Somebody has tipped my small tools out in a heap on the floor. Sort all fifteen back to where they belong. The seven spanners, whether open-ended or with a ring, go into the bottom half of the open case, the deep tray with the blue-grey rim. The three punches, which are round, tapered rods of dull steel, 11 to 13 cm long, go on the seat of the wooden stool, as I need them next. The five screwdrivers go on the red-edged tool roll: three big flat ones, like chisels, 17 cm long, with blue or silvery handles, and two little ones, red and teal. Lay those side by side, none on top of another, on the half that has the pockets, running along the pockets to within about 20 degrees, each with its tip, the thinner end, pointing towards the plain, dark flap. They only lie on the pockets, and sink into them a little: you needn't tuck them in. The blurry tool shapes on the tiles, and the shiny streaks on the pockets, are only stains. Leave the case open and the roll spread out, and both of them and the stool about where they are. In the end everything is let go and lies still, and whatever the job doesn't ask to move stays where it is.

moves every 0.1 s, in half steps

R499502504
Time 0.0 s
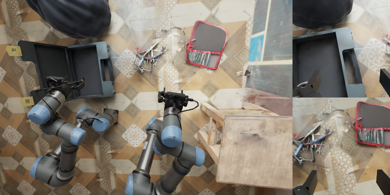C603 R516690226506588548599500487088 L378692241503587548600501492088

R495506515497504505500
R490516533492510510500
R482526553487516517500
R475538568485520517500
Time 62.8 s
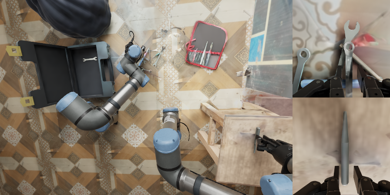C603 R612657178500600500400500499024 L457789280496600503550500587025

L498506500498500502475
L498504500500500500476
L500502500500500500490
L500502498500500500490
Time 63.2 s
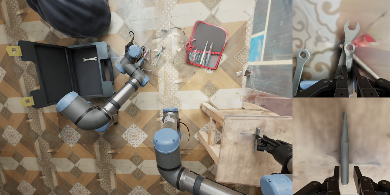C603 R612657178500600500400500499024 L457789280495600503550500587011

L500500498498500500490
hold
hold
hold
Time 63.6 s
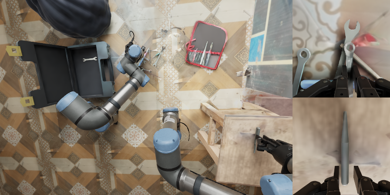C603 R612657178500600500400500499024 L457789280495600502550501587011

hold
L500490500
L500476500
L500466500
L502462502
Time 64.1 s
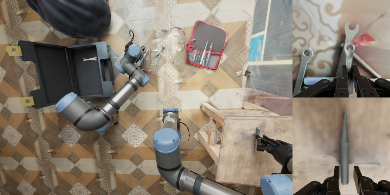C603 R612657178500600500400500499024 L457787280495600502550501587011

L502464502
L502464502
L502476500
L502488500
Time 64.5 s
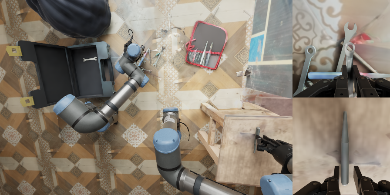C603 R612657178500600500400500499024 L457781280495600502550501587011

L502496500
L502496500
L502496500
hold
hold
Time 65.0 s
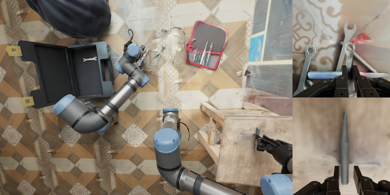C603 R612657178500600500400500499024 L457781280495600502550501587011

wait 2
L481494506500496500490
L430482518500488500490
L355464532500478500490
L282446534500468498490
L231434522499460496490
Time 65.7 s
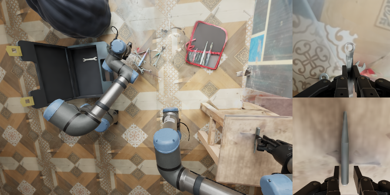C603 R612657178500600500400500499024 L436775284495600502540500592011

L200428498499454496490
L302456489498470498490
L301456467500468498490
L293456444499466496490
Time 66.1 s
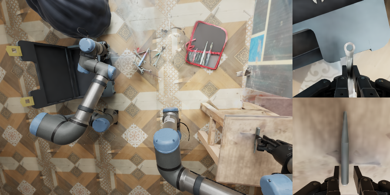C603 R612657178500600500400500499024 L389764282497600500516500599011

L231440412499454496490
L281452406499460496490
L335466413500468498490
L398480439500480498490
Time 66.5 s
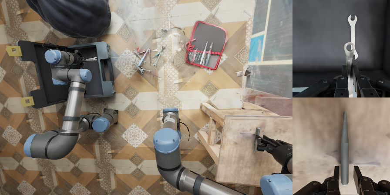C603 R612657178500600500400500499024 L354756268500600500493500600011

L455492470500492500490
L488500492
hold
hold
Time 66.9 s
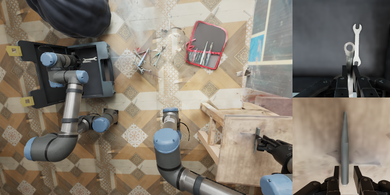C603 R612657178500600500400500499024 L348755264500600500490500599011

hold
L495522503
L485572507
L471632506
L463668497
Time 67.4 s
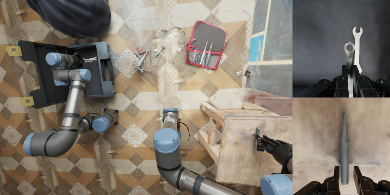C603 R612657178500600500400500499024 L346765266500600500490500599011

L465660487
L474614483
L487556488
L495516495
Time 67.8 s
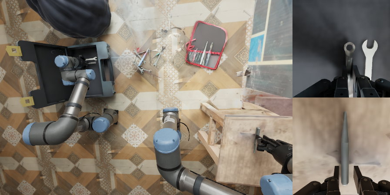C603 R612657178500600500400500499024 L341788263500600500490500599011

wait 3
L500508500
L500514500
L500518500
L500516500
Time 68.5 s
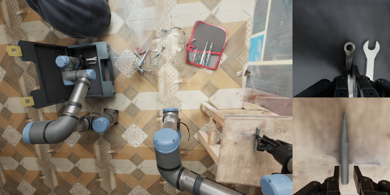C603 R612657178500600500400500499024 L341790263500600500490500599011

L500514500
L500508500500500500514
L500504500500500500509
L500500500500500500509
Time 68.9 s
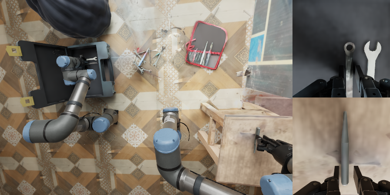C603 R612657178500600500400500499024 L341791263500600500490500599020

hold
hold
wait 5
L500488500500500500506
L500476500500500500506
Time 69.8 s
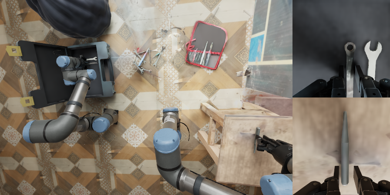C603 R612657178500600500400500499024 L341791263500600500490500599020

L500466500500500500505
L500468502
L500480502
L498492502
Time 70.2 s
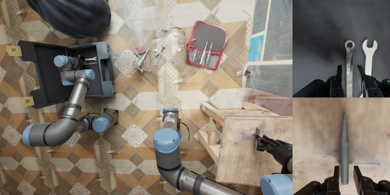C603 R612657178500600500400500499024 L341786263500600500490500599025

hold
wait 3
R480488531500480500500
R431460594500436500500
R380438643500398500500
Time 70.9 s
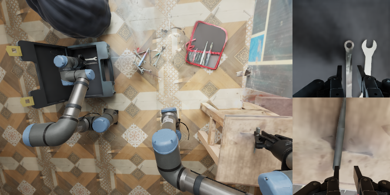C603 R605653187500600500403500477024 L341786263500600500490500599025

R379442629500402500500
R430470565500446500500
R479490519500484500500
hold
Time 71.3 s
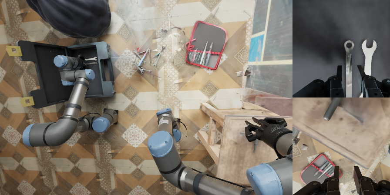C603 R594648199500600500416500446024 L341786263500600500490500599025

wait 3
R501504506500498500500
R507516523502488500500
R515534552502474498500
R519556582502458498500
R517576611500446498500
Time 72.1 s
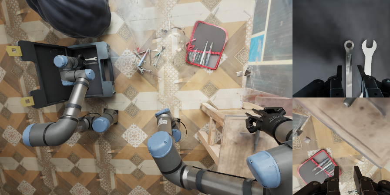C603 R596654210501600501426501433024 L341786263500600500490500599025

R508596637500434498500
R492614661501424496500
R469634678501416496500
R438652688501410496500
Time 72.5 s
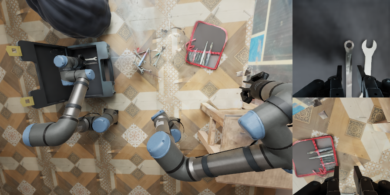C603 R594675239503600502465503406024 L341786263500600500490500599025

R405670695501404496500
R369682690503398495500
R336692676503394495500
R383624608501432496500
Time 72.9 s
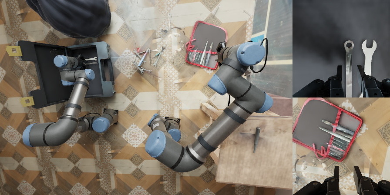C603 R574703269503600506520505402024 L341786263500600500490500599025

R365628591501432496500
R337642582501424496500
R349630572501432496500
R345624550501434496500
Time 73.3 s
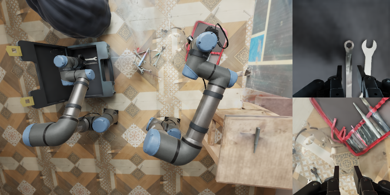C603 R545729285503600508563504422024 L341786263500600500490500599025

R325634534503428495500
R340622527502436498500
R346612507504440497500
R339616492503438495500
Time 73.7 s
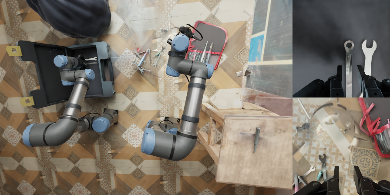C603 R517750289501599511588504453024 L341786263500600500490500599025

R284650473503416493500
R312630459503426495500
R341610451503436495500
R373588450502448498500
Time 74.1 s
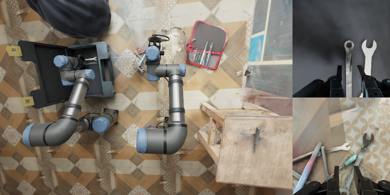C603 R484773282499599513600501496024 L341786263500600500490500599025

R408564458502462498500
R445538472502478498500
R475518487502490500500
R495506495
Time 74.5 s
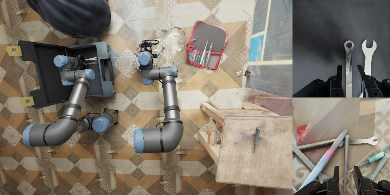C603 R474780277498599514600500510024 L341786263500600500490500599025

hold
hold
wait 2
R503510505494502499500
R504520509487504498500
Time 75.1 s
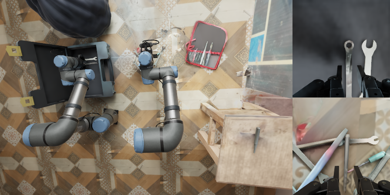C603 R474781277498599512600501510024 L341786263500600500490500599025

R502528512485506499500
R502530510485506499500
R502532512485508499500
R504530511484508499500
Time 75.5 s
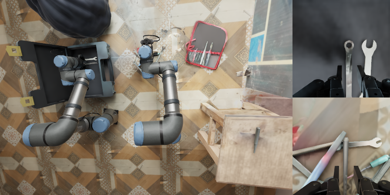C603 R475785279499600504600501506024 L341786263500600500490500599025

R504530507490504500500
R500530502
R500530500
R500530498
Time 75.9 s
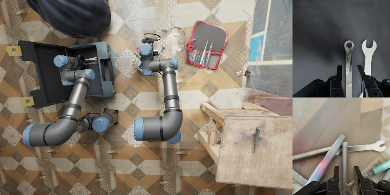C603 R475790280499600500600501504024 L341786263500600500490500599025

R500524498
R500516498500500498476
R500506500500500498476
R500502500500500500476
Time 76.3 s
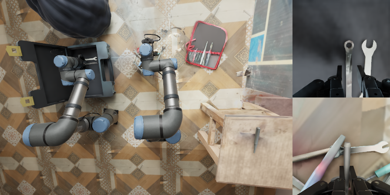C603 R475793280500600500600500505009 L341786263500600500490500599025

R498502500500500500491
R498502498500500500491
R500502498500500500491
hold
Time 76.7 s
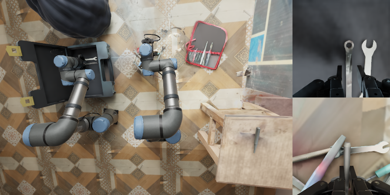C603 R475793280500600500600500505009 L341786263500600500490500599025

hold
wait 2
R500490500
R500478500
R500466500
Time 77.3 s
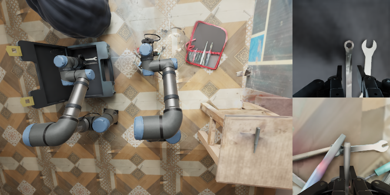C603 R475791280500600499600501504009 L341786263500600500490500599025

R500462502
R500462502
R500464502
R500476502
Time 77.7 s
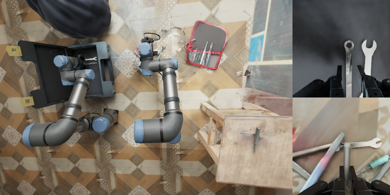C603 R475786280500600500600501504009 L341786263500600500490500599025

R500488502
hold
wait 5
R507492505
R529472514
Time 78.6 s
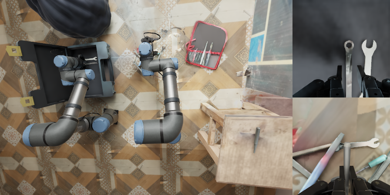C603 R476784280499600500600501505009 L341786263500600500490500599025

R563440530
R600406541
R636374546500498500491
R665346538
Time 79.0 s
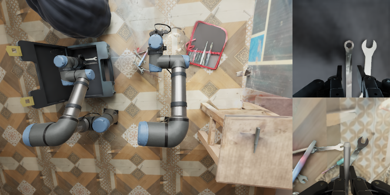C603 R495766287499600500600501505009 L341786263500600500490500599025

R690320522500496500491
R708298498
R718282470500496500491
R641356469
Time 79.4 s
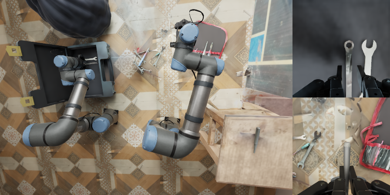C603 R531730286499600500600501507009 L341786263500600500490500599025

R636352446500496500491
R642336416
R630350426
R611356406500496498491
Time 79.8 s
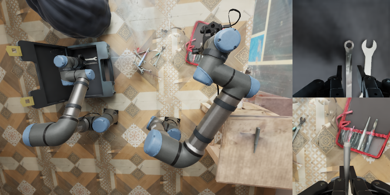C603 R554704274499600500600501509009 L341786263500600500490500599025

R604346379
R594360391
R570372384502498500491
R556372366
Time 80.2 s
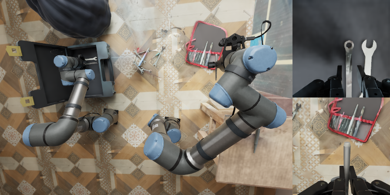C603 R569680254500600500599500511009 L341786263500600500490500599025

R561330318500496500491
R529356331
R508384351
R497410376500498500491
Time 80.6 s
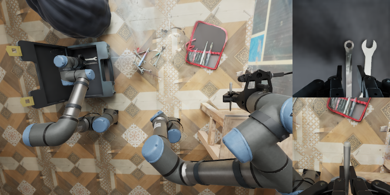C603 R575656227500600499599500512009 L341786263500600500490500599025

R491436408
R493462444
R495486476
R499498496
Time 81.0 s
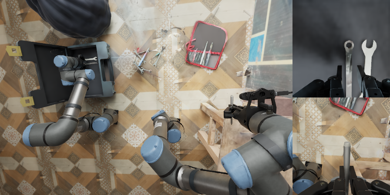C603 R573647214500600500599500513009 L341786263500600500490500599025

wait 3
R513504491
R540512467500504500491
R577524429500506500491
R605534393500510500491
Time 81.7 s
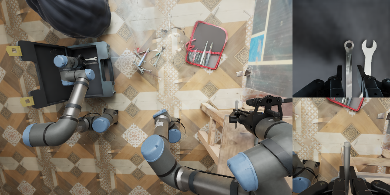C603 R579649209500600500599500511009 L341786263500600500490500599025

R612540367500512500491
R603544354500514500491
R583542358500512500491
R559538380500510500491
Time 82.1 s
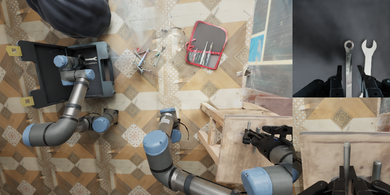C603 R598657184500600500600500504009 L341786263500600500490500599025

R535524419500506500491
R514512460
R504502489
hold
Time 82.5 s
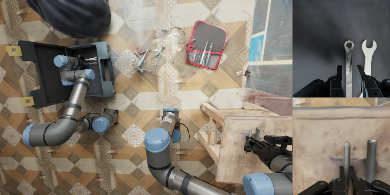C603 R602660174500600500600500501009 L341786263500600500490500599025

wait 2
R500508500
R500516500
R500520500
R500516500
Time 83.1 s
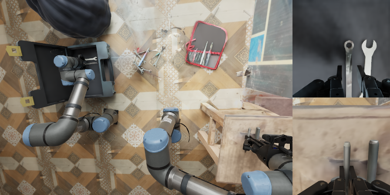C603 R602662174500600500600500501009 L341786263500600500490500599025

R500512500
R500506500500500500514
R500502500500500500510
R500500500500500500510
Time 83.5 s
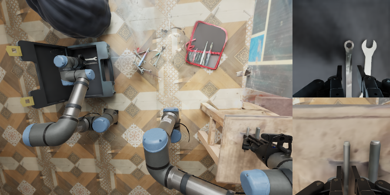C603 R602663174500600500600500501019 L341786263500600500490500599025

hold
hold
hold
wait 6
R500488500500500500507
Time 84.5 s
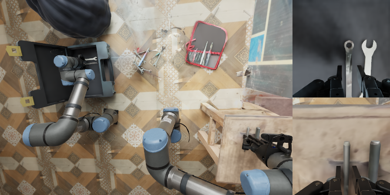C603 R602663174500600500600500501019 L341786263500600500490500599025

R500476500500500500507
R500466500500500500507
R500472500
R500484500
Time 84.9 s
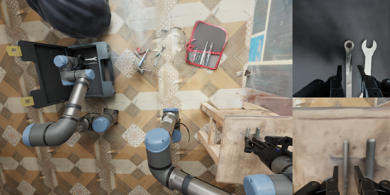C603 R602658174500600500600500501026 L341786263500600500490500599025

R500494500
hold
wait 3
R499494515500492500500
R490476553500472500500
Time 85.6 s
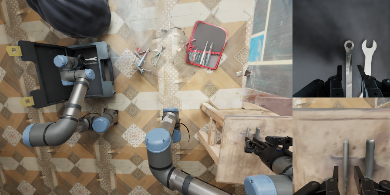C603 R602657176500600500600500504026 L341786263500600500490500599025

R475458599500446500500
R459448627500430500500
R450452623500432500500
R459466590500452500500
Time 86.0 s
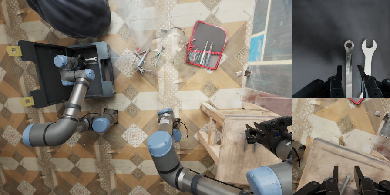C603 R595649196500600500591500541026 L341786263500600500490500599025

R478484543500476500500
R494498511500494500500
hold
hold
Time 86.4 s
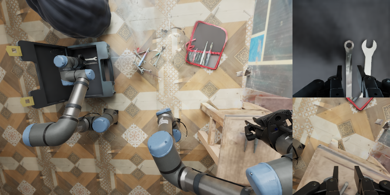C603 R593648199500600500588500547026 L341786263500600500490500599025

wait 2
R502504508500496500500
R508520531500488500500
R514542569500474500500
R514570609500458500500
R503594646500446500500
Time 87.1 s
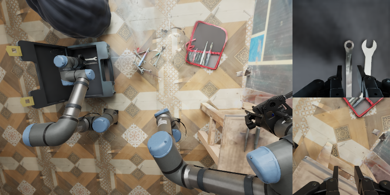C603 R595656213501600500578500562026 L341786263500600500490500599025

R485620677500434502500
R456644703498426502500
R419666721498418500500
R371688726500412500500
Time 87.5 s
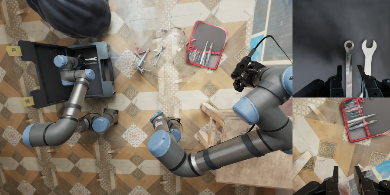C603 R586682249500600500542500591026 L341786263500600500490500599025

R403626642500442500500
R372636634500440502500
R333658634500432500500
R344644618500438500500
